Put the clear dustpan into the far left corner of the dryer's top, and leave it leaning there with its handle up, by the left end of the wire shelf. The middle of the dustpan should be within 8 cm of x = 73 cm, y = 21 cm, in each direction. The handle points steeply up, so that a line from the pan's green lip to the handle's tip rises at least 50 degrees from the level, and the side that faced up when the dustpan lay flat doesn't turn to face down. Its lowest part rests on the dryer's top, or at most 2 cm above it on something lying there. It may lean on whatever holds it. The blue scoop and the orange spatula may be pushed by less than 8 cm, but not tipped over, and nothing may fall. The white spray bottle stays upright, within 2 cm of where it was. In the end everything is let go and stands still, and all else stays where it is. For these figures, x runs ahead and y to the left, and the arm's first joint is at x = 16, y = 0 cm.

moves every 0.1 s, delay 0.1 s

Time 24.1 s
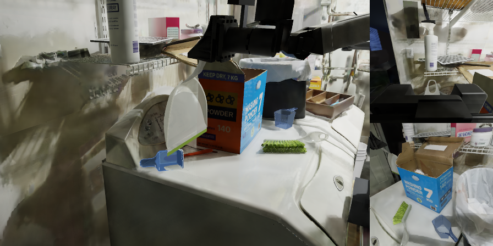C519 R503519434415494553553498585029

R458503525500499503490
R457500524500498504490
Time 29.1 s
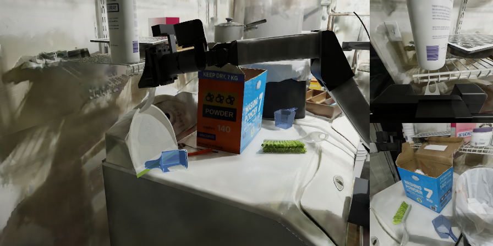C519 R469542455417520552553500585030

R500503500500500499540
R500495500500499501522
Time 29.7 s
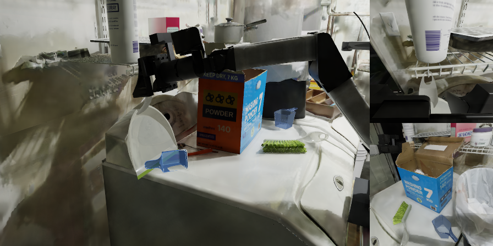C519 R468548455418523552553499585073

R513479491501499503500
R523478484501499503500
R523480484
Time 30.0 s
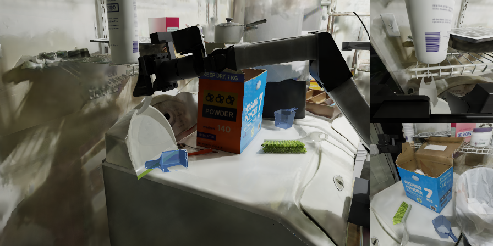C519 R470547455418524552553499585073

R522478485501500504500
R517480483501500505500
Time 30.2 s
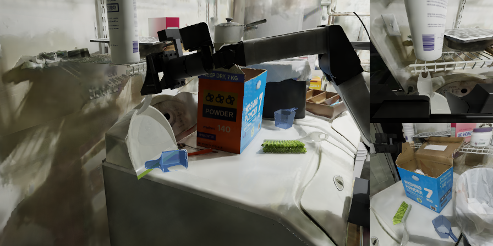C519 R474545454418524552553499585073

R518488482
R516491484
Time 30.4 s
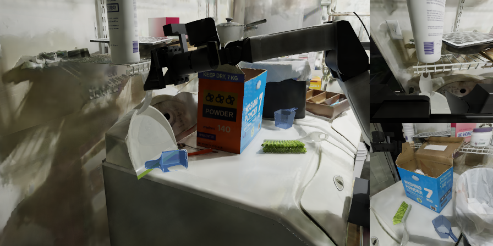C519 R477542452417522551552500585073

R513491487
R512491490
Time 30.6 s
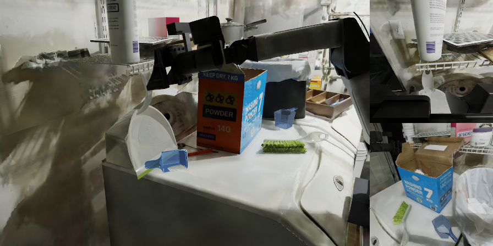C519 R479541450417523551552499586073

R511492491
R510492491
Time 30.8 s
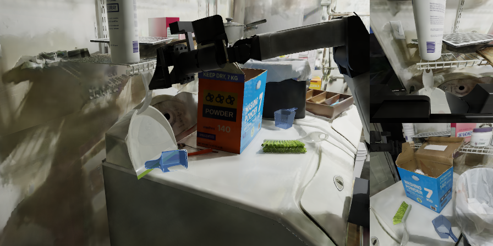C519 R481541449417522551552499585073

R510492491
R510492491
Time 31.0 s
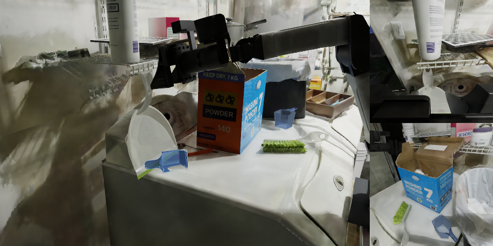C519 R482540448417522551552499585073

R509493492
R506494493
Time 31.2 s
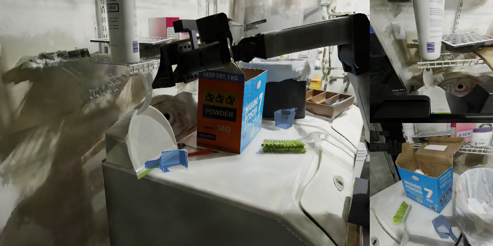C519 R483540447417522551552499585073

R504495495
R503496495
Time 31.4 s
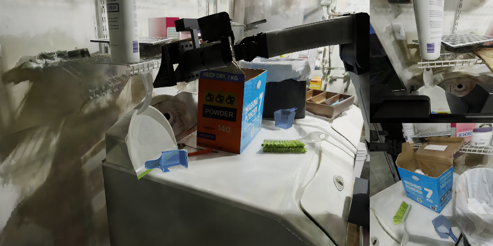C519 R484539447417522551552499585073

R503497495
R503497495
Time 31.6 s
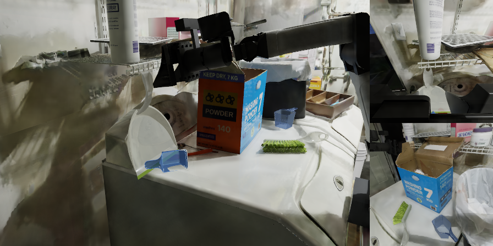C519 R484539447417522551552500585073

R502496496
R501496498
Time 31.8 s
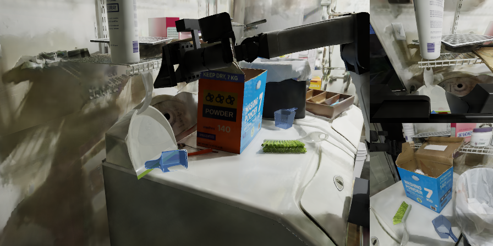C519 R484539446417522551552500585073

R501496500
R501498501
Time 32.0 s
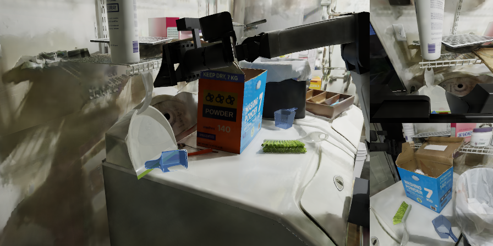C519 R484539446417521552553500585073

hold
R500502500
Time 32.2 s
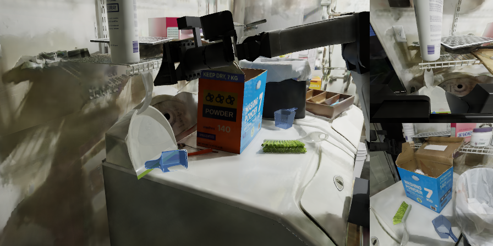C519 R484538446417520552553500585073

R500503500
R500502500
R500502500
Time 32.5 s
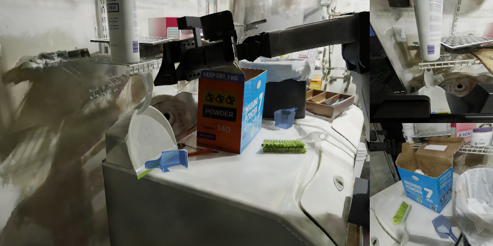C519 R484538446417520552553500585073

hold
hold
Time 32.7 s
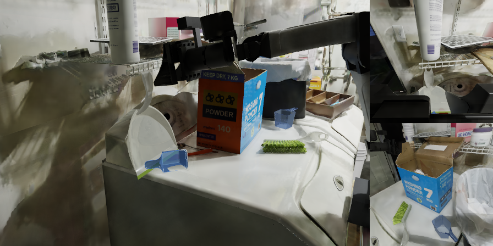C519 R484538446417520552553500585073

hold
hold
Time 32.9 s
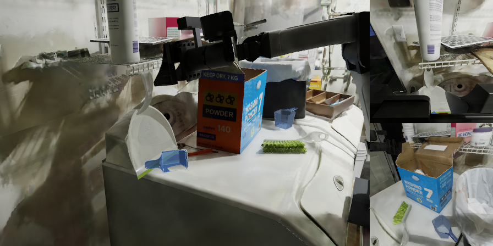C519 R484538446417520552553500585073

hold
hold
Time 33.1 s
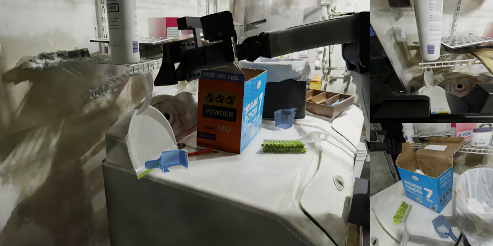C519 R484538446417520552553500585073

hold
hold
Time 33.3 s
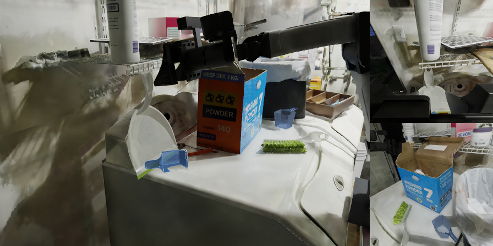C519 R484538446417520552553500585073

hold
hold
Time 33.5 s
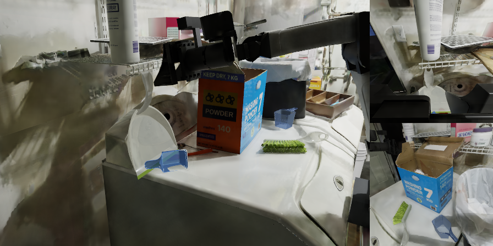C519 R484538446417520552553500585073

hold
hold
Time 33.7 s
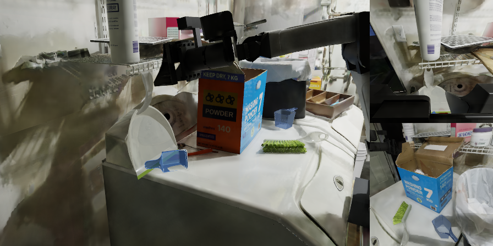C519 R484538446417520552553500585073

done
